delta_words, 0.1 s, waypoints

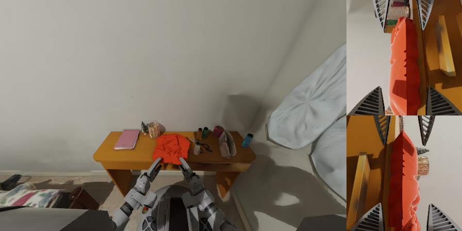R 53 602 373, -47 0 88, 0 -100 0, 69. L -89 603 374, 48 1 88, 0 100 -1, 70. Base. Camera 626, 0 54 84, 100 0 0

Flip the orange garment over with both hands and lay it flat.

R left 2 down 2 away 1 tipnear 1 close 3 L right 1 up 1 away 6 tipaway 0 close 3 B499500500
